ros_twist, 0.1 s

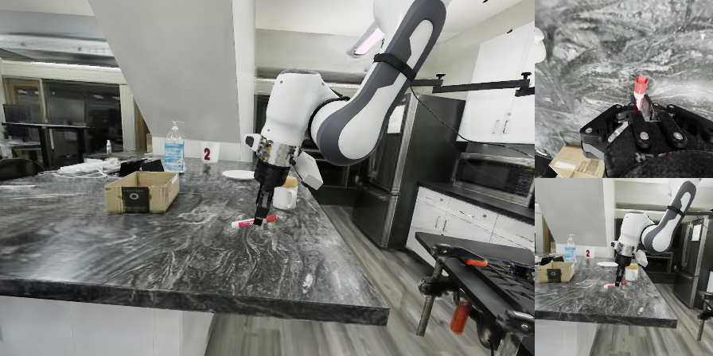R 633 -68 61, 22 -23 -95, -19 94 -27, 16. Camera 503 422 273, 22 -95 -21, -97 -24 8

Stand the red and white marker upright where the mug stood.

twist: {linear: {x: -0.005, y: -0.068, z: 0.030}, angular: {x: -0.40, y: 0.39, z: 0.44}}
gripper: {position: 0.000}
